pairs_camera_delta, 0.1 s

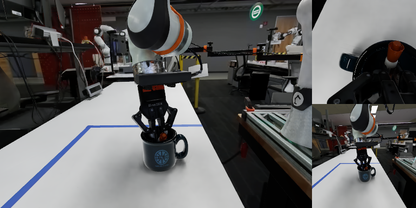R 10 104 465, 16 99 -3, -93 14 -33, 17. Camera 311, -4 -95 -29

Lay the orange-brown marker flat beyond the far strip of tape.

position x=+3 y=-4 z=-2 rotation rx=+0.0 ry=-0.6 rz=+0.0 grip=-17
